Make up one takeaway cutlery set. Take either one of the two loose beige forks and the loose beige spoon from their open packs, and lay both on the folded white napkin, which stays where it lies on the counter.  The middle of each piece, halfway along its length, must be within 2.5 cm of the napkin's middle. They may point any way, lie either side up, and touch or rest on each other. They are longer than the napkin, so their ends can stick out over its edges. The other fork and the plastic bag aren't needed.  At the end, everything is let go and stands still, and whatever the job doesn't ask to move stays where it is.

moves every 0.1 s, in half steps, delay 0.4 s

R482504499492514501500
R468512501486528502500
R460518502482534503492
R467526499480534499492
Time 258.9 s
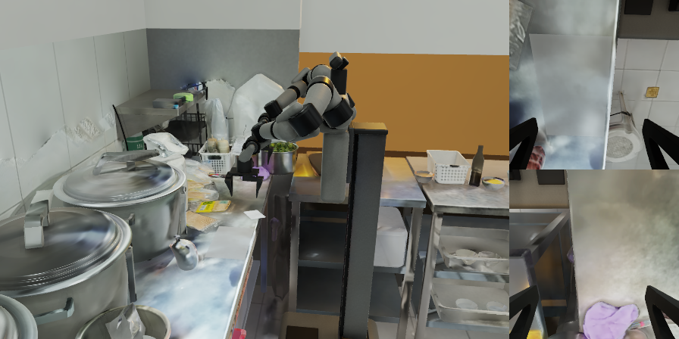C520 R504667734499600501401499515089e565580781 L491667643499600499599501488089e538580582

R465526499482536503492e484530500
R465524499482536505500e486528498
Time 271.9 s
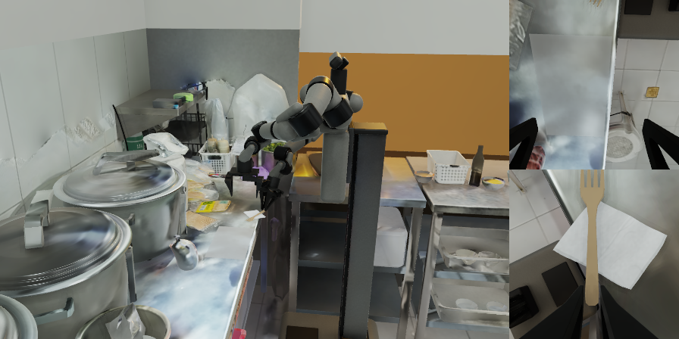C520 R510703691469585458419499558013e571630772 L491667643499600499599501488089e538580582

R500476502
R498452502498500502500
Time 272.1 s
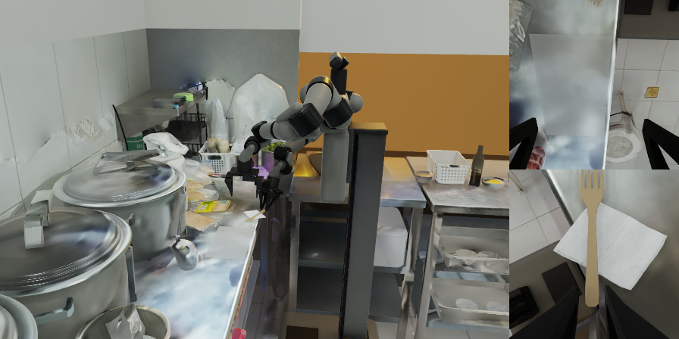C520 R510703691469585458419499558022e571630772 L491667643499600499599501488089e538580582

R482426519497502505500
R467418541498506502500
R456446557502508502500e484434531
R456476557502508502500e483442523
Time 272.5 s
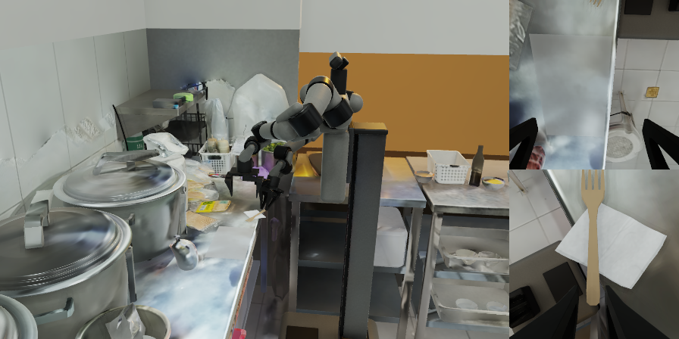C520 R510701690469585457419500558022e571629773 L491667643499600499599501488089e538580582

R454494563504508499500
R471496540
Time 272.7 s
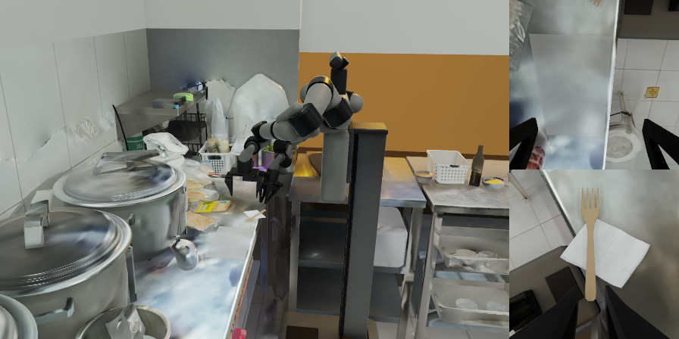C520 R508693692468583455419501559022e571625776 L491667643499600499599501488089e538580582

R471494534500504500500
R466496543498508498500
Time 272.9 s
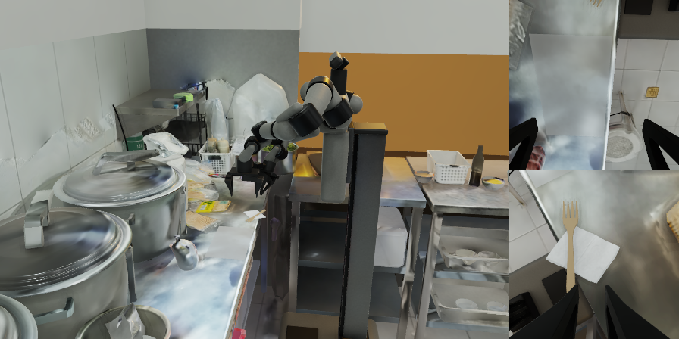C520 R503687697466583456421500561022e569619778 L491667643499600499599501488089e538580582

R454498561502510498500e487462508
R473498538e484466504
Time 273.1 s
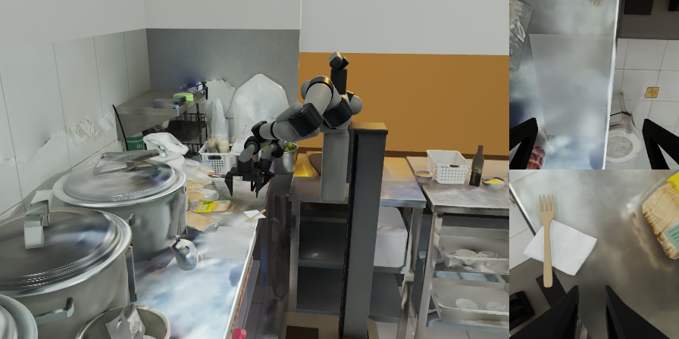C520 R498687703464584458423499564022e568615780 L491667643499600499599501488089e538580582

R471492534502504500500
R462492542500508500500
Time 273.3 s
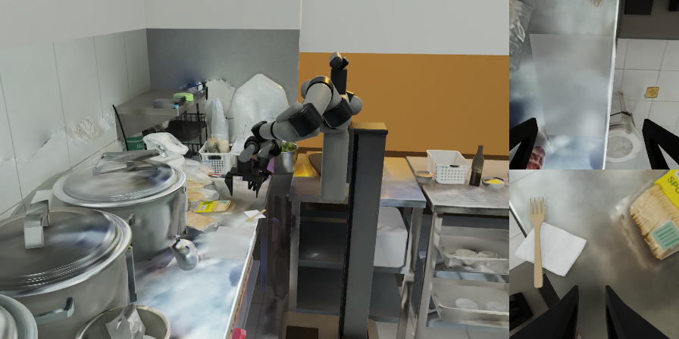C520 R495686706464583458424500565022e568614780 L491667643499600499599501488089e538580582

R453494555500510500500
R469494535
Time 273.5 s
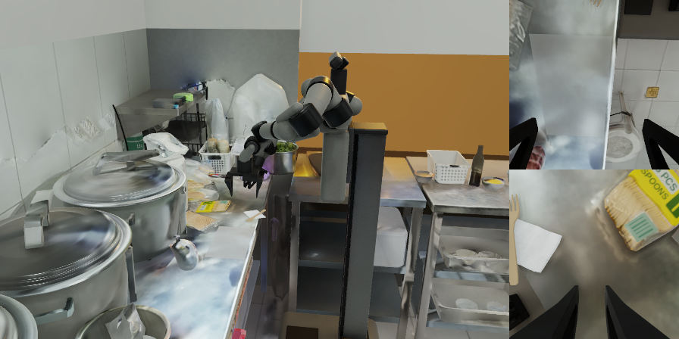C520 R491686712462584460427499568022e567611781 L491667643499600499599501488089e538580582

R474496532500506498500
R465496541499508496500
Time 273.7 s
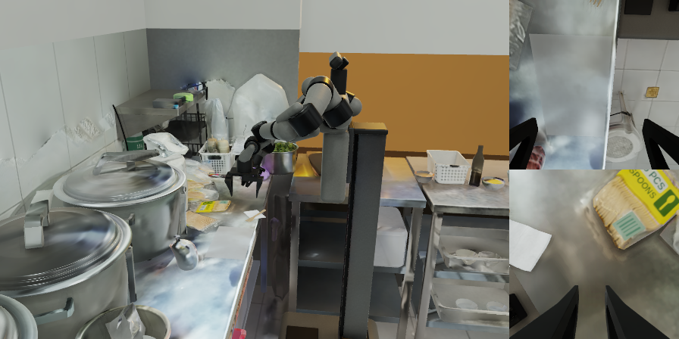C520 R488685715462584461428499569022e566609781 L491667643499600499599501488089e538580582

R452494559502510500500
R468492533
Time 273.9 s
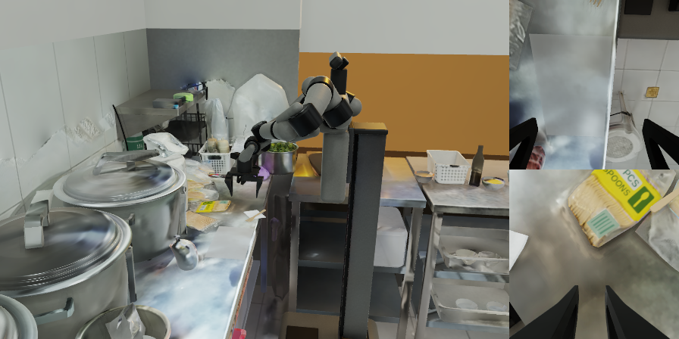C520 R483685720460584463430498572022e565608781 L491667643499600499599501488089e538580582

R474496528498506498500
R463496538497510496500
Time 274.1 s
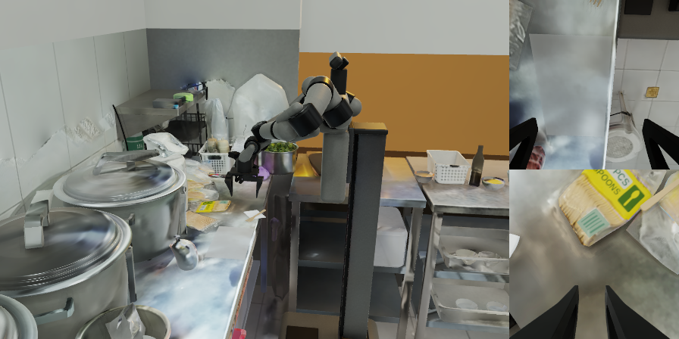C520 R481685724460584464432499573022e565607782 L491667643499600499599501488089e538580582

R452494557500514498500
R470492533500508500500
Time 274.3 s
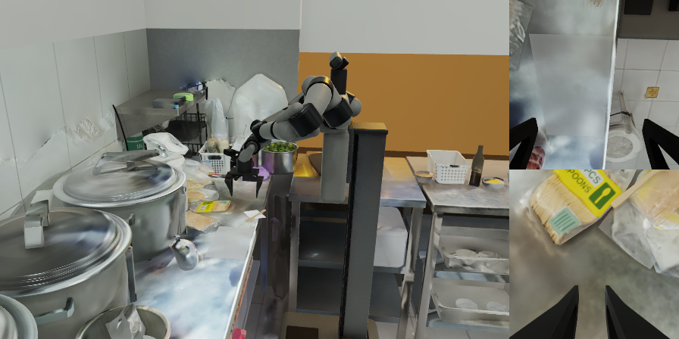C520 R476683730458584466435498576022e564606782 L491667643499600499599501488089e538580582

R476496528500506498500
R465498539499510496500
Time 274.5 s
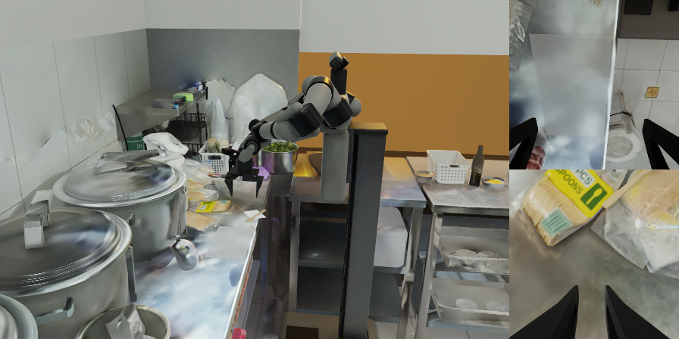C520 R473684733458584466437499577022e563607781 L491667643499600499599501488089e538580582

R451494555500514498500
R468492533500508500500
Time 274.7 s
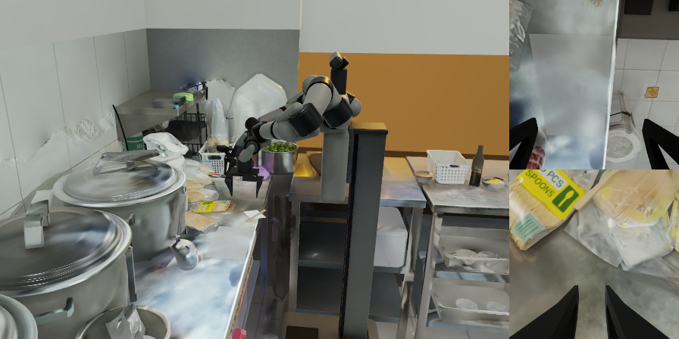C520 R468682739456584469441498581022e562607781 L491667643499600499599501488089e538580582

R473496526498506500500
R465498537498510498500
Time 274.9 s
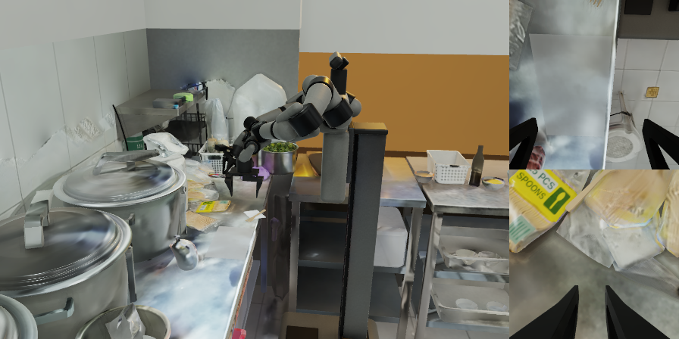C520 R465682741456584470443499582022e561607781 L491667643499600499599501488089e538580582

R454496557500514498500
R468492533502508500500
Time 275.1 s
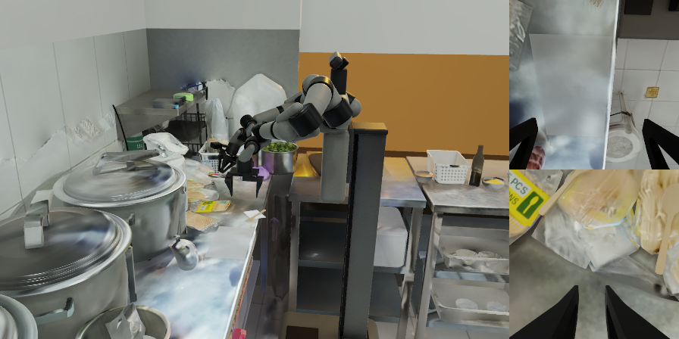C520 R460681748454584473447499585022e559608780 L491667643499600499599501488089e538580582

R469498525500506500500
R469508527500506498500
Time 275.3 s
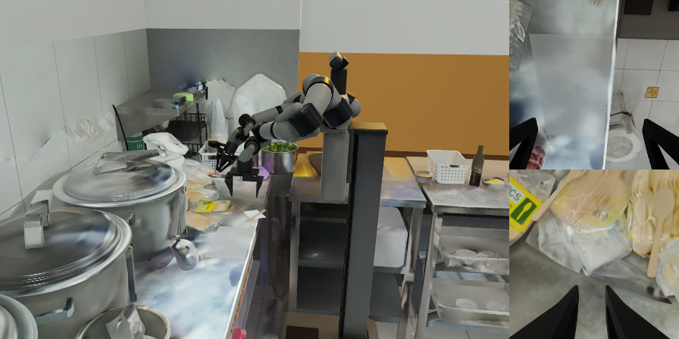C520 R457681750453584472449500586022e557608779 L491667643499600499599501488089e538580582

R469510537500508498500
R472502528500508500500
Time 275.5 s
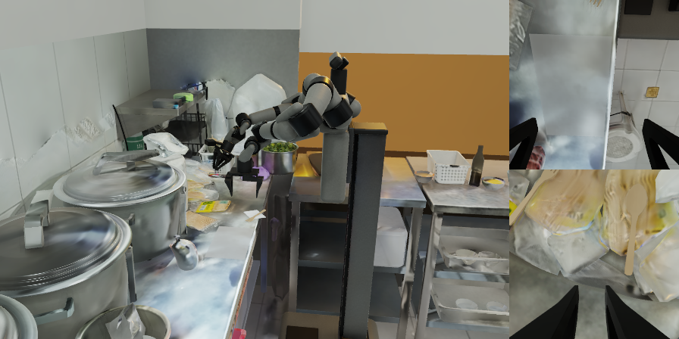C520 R453681756452584476454499589022e555609778 L491667643499600499599501488089e538580582

R478498517
R488510502
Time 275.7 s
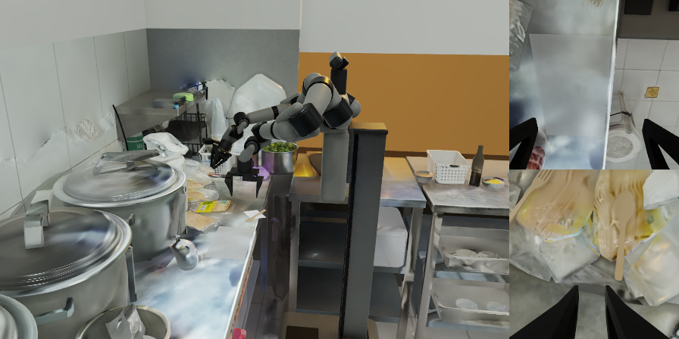C520 R450681758452584476455500590022e553610777 L491667643499600499599501488089e538580582

R494518499
R496518499
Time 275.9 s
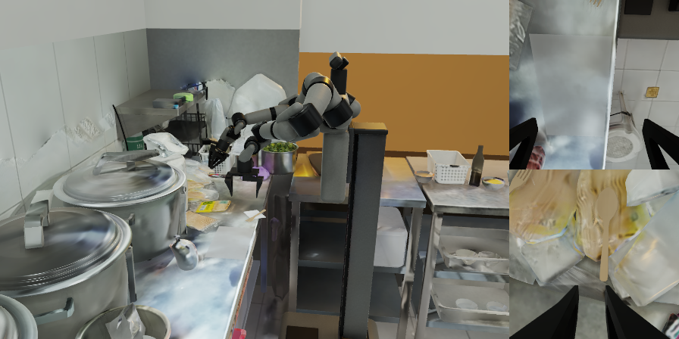C520 R447682763451584479459499591022e551611776 L491667643499600499599501488089e538580582

R497516496
R500514498
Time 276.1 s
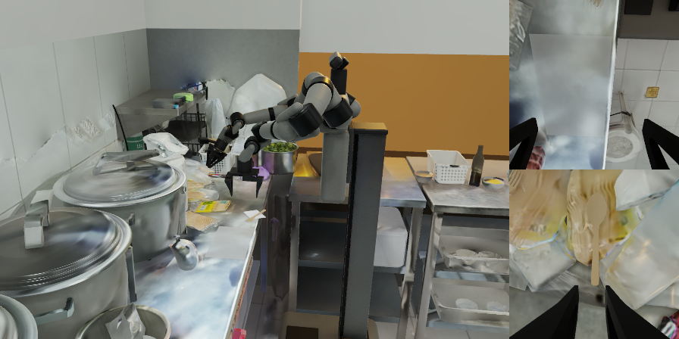C520 R445682764451584479460499592022e549611775 L491667643499600499599501488089e538580582

R499514496500500498500
R499516496
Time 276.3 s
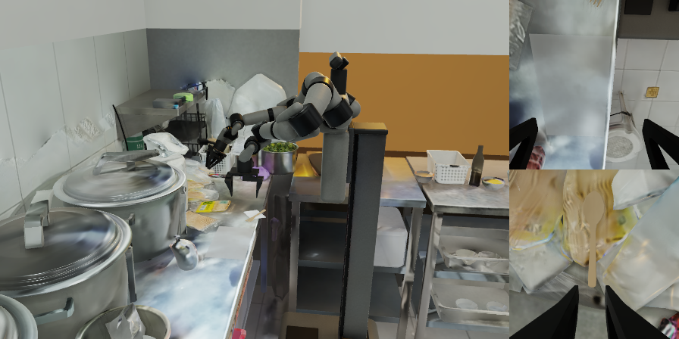C520 R444683765451584480460499592022e549612774 L491667643499600499599501488089e538580582

R500516498
R502512498
